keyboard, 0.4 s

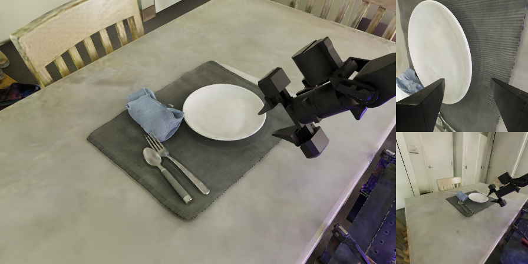R 154 507 532, -51 75 42, 58 66 -48, 50. Camera 569, 0 71 70, 100 0 0

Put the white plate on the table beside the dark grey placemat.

> a8 f14 w8 x30
